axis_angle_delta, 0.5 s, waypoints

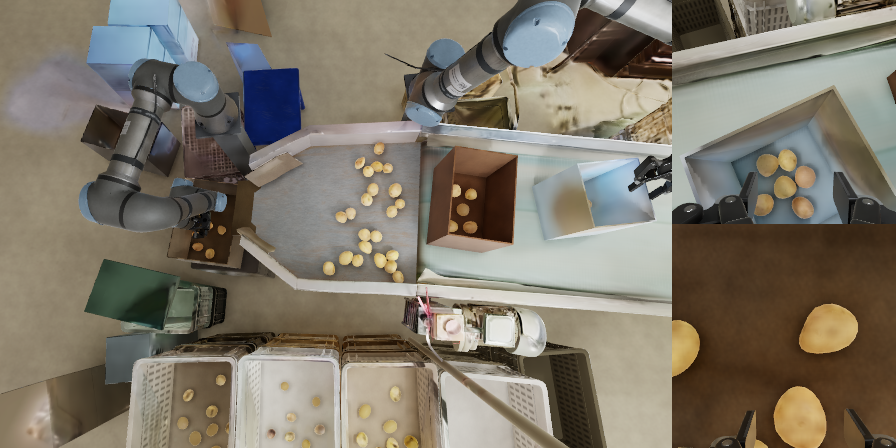R 292 -600 46, -7 13 -99, 99 -10 -9, 65. L 503 809 778, 33 -26 -91, -44 -89 10, 58. Camera 687 -26 1725, -19 2 -98, 11 99 -1

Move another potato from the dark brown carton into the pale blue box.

right position: 0.0 0.0 -1.6; rotation: 0.36 0.78 -0.51 0.1; gripper: 0.9
left position: 0.0 0.0 0.0; gripper: 5.8
